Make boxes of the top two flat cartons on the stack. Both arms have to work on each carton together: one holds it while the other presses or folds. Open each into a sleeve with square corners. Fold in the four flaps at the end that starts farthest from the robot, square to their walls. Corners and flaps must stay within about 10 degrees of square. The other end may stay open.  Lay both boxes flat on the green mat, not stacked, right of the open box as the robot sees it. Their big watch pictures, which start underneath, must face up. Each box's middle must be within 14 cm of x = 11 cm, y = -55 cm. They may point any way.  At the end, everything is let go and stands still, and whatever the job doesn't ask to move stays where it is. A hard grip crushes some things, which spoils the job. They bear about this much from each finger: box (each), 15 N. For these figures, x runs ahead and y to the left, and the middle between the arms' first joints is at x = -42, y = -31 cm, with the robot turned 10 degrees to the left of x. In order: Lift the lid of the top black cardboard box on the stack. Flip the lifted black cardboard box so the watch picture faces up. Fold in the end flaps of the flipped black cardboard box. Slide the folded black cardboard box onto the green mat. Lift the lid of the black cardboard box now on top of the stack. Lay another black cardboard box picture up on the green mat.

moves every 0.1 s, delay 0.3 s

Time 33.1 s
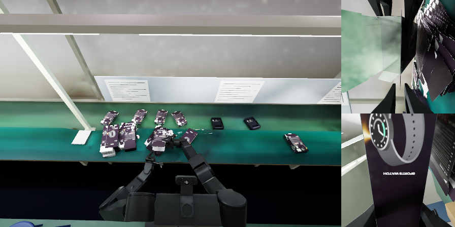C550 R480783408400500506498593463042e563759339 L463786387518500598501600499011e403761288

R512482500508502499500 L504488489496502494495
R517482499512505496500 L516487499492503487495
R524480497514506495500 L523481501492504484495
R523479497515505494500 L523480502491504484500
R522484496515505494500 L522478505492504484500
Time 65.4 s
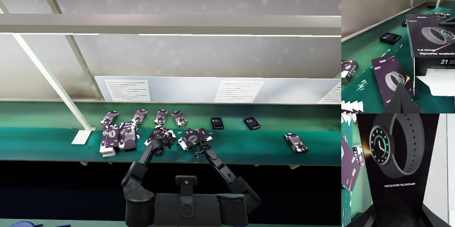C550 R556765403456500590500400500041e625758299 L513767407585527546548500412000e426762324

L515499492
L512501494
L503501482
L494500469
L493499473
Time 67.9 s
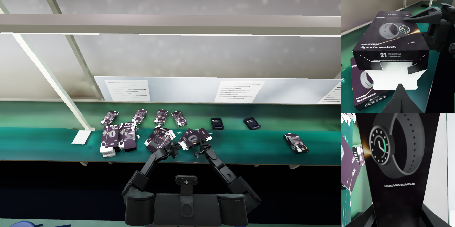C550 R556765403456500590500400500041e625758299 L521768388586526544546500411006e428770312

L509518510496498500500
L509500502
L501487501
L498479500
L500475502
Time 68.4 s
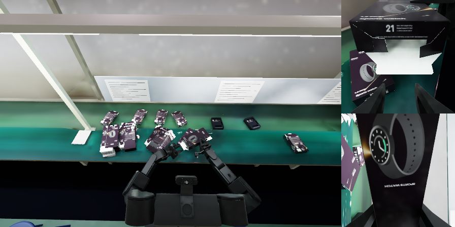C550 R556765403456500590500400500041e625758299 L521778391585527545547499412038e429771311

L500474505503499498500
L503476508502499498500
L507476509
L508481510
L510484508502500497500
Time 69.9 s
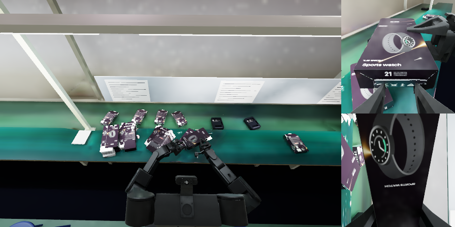C550 R556765403456500590500400500041e625758299 L525766392586525544546499411038e433770316

L502499503
hold
hold
hold
hold
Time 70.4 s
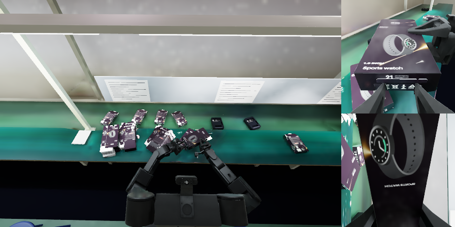C550 R556765403456500590500400500041e625758299 L526766393586525545546498411038e434770317

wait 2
L500500501
hold
L501500501
hold
L492499495
L482498490
R514504505498504499500 L473496488
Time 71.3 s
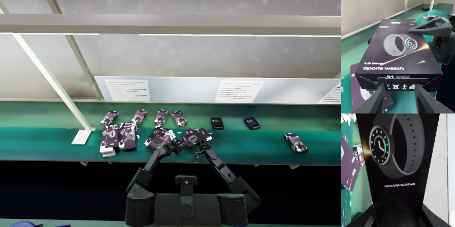C550 R556765403456500590500400500041e625758299 L526766394586525545547498412038e434770317

R528508510495507499500 L466493488
R536509513494508499500 L467495487
R531507510497507497500 L479496489
R531507511496507497500 L486501498498497502463
R533508512495508498500 L489506504495494504463
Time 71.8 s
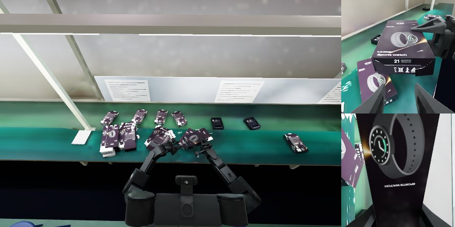C550 R559767404460504591501400505041e625758299 L518764392585526545547499412038e428769314

R542507515495510498500 L488505507495492504478
R532503512497507498500 L493501503498495502500
R530503512497506498500 L493501503498496501500
R534506513495508498500 L491504507496493503500
R543507516495510497500 L490504510496492504500
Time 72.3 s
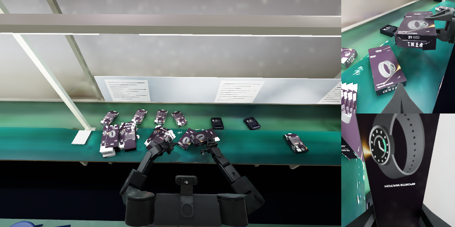C550 R574772409472513595499401514041e629755298 L510766395579534551555497417000e425768312

R532502512497507498500 L496501505498496502500
R531503511496507498500 L494502506497495502500
R534505512495508498500 L490505510495492504500
R543505515495510498500 L490502512496492504500
R534502511497507498500 L495498509499496502500
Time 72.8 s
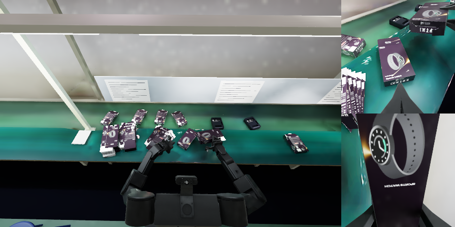C550 R587775413482522596499402522041e631752299 L506770399571543556564495423000e426769313

R532503511497507498500 L493500510498495502500
R536506512495508498500 L489506513495492504500
R543506515495510498500 L489506514495492504500
R533501511497507498500 L493502510498495502500
R518514505499504499500 L489505513496492503500
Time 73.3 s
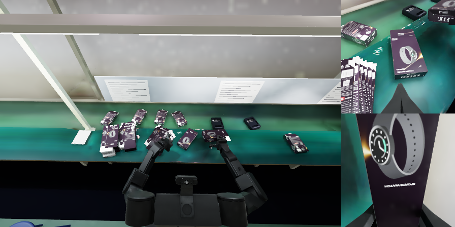C550 R600780418493530595500405531041e632750301 L502772404560552560573495432000e428769315

R508528501 L483510519492488506500
R505540499 L484509523492487506500
R498546497497500501500 L484508524493487507500
R497540496497500501500 L485512521491488507500
R501531497497501500500 L485513521491488507500
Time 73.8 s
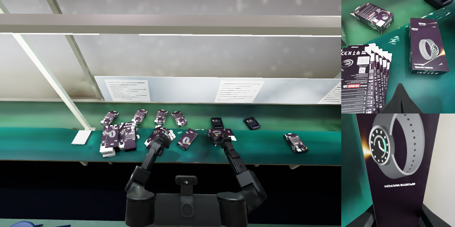C550 R612784422503531595500405531041e631749304 L496776411544564563584496446000e432768319

R501520498 L492516519495493504500
R499515499 L501520516
R497511499 L501524511
R497508499 L500521510
R497505499 L501514509
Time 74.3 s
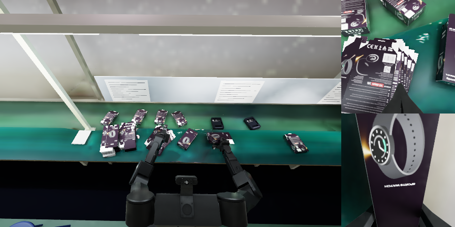C550 R612796422502533594501406533041e627753305 L489781423525574563593500463000e438765327

R497505499 L502509505
R497504499 L502508503
R497504499 L502508503
R499503499 L501508504
R500502499 L502507504
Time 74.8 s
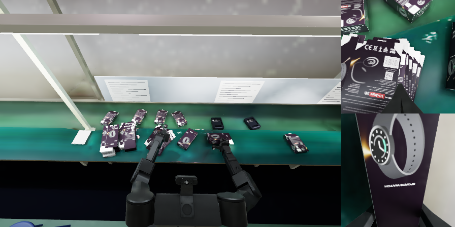C550 R612798421502533594501406533041e626754305 L489788427524575562593500464000e440764330

L502507504
L502507504
L502506502
L502504500
L502502500
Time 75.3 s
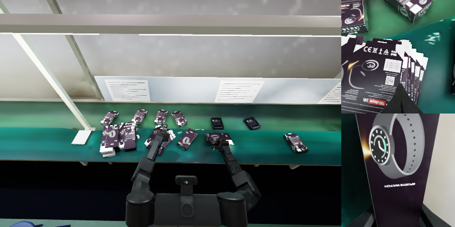C550 R611798421502534594501406534041e626754306 L489790430524575562593500464000e440763331

L503501500
L502501499
L502500499
hold
hold
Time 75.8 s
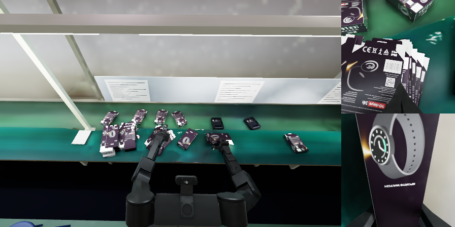C550 R611799421502534594501406534041e626754305 L489792430524575561593500464000e441763332

R500500500500500500524
R500500500500500500524
R500500500500500500513
hold
hold
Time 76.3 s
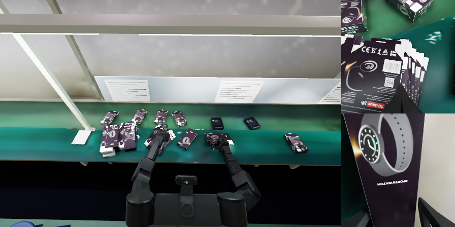C550 R611799421502534594501406534057e626754305 L489792430524575561593500463000e441763332

hold
R500500489
R500500478
R497498470
R503491473
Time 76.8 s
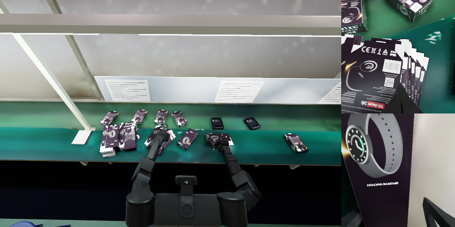C550 R611799421502534594501406534063e627754304 L489792430524575561593500463000e441763332

R504484480
R502474480
R501467475
R501472485
R500482497503499499500
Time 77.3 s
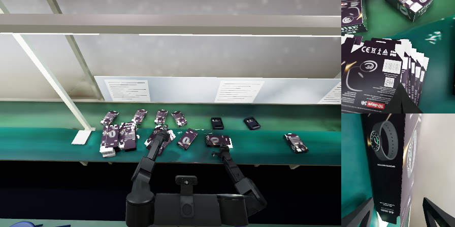C550 R610801409502536593501407536063e630754295 L489792430524575561593500463000e441763332

R500490503
R499491503
R500492503
R500492503
R500494502
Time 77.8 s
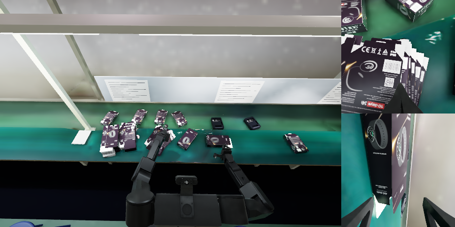C550 R611795402503535594500406535063e635750289 L489792430524575561593500463000e441763332

R500495502
R500497502
R500497502
R500498501
hold
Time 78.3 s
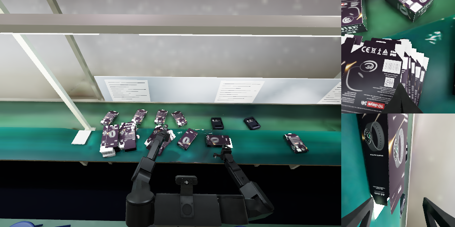C550 R610794402502534594500406534063e635750289 L489792430524575561593500463000e441763332

hold
hold
R495496500499498506500 L509507510
R490492500499497512500 L518514520
R491489501501498511500 L521517521498501500500
R490488500501497513500 L513515516
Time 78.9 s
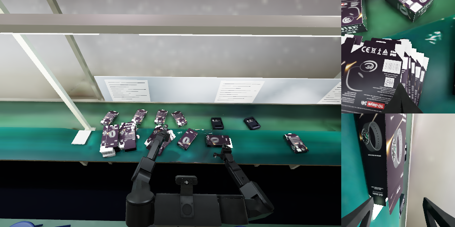C550 R610793402501535594502406534063e635750289 L490792431524575562593500463000e442762332

R486489499500496517500 L502517512
R485488499500497517500 L497516506
R486489498499497517500 L497512503
R485490497499496517500 L495504504
R484491498500496517500 L493501505
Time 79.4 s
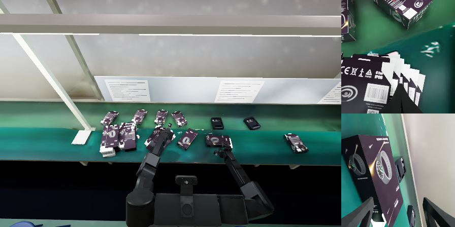C550 R604786404487531594525409534063e635750288 L497799438526574562592500462000e449759339

R483492498499496518500 L486498508
R481493497499496518500 L478499509
R482491498500496518500 L473499510
R482491498499496519500 L466500510
R483492498499497518500 L464500510500497500500
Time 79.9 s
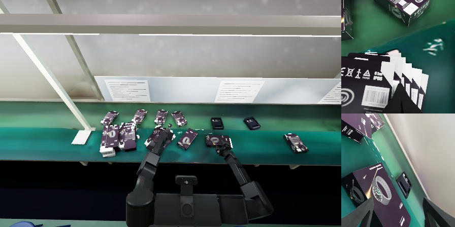C550 R597779404471525593550422536063e635751288 L497801439527575561592500460000e449757340

R484491499499497518500 L465499510500497500500
R482490499499496518500 L464500510499496500500
R483490500500496518500 L465500510499496499500
R484490500500497519500 L473493505499497499500
R485491501499497518500 L481487500499497500500
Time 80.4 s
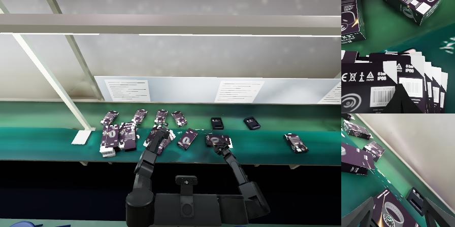C550 R590773404460514590569440540063e632754288 L489801442527574561591501459000e445755341

R485496502494497513500 L477485490
R486503504489498509500 L471484483
R487502503490499507500e492507506 L466494478500499499500
R485502502490498507500 L467497476
R483502502489497508500 L470490478
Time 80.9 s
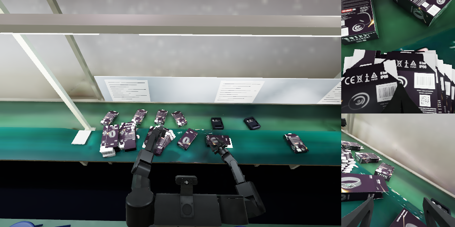C550 R580767404450504587581468548063e628758289 L480796442526575561592501460000e439754340

R484499503491498507500 L471488480502500499500
R483500503491498507500 L469491478
R481503500489497508500 L469491478500499500500
R482502501490497507500 L471491479
R488502501495498504500 L480492488
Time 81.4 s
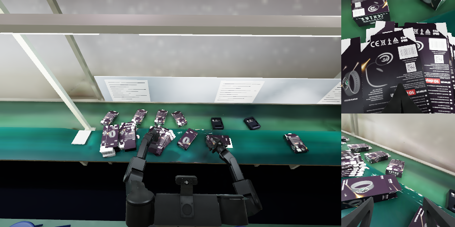C550 R575768405447515584583488554063e626760292 L466795431526576559591500460000e428759329

R489502501496498503500 L483493490
R489505500494498504500 L485494489500500499500
R489504501495498504500 L482495488
R490505500495498503500 L482496490
R492506500495499502500 L486496492
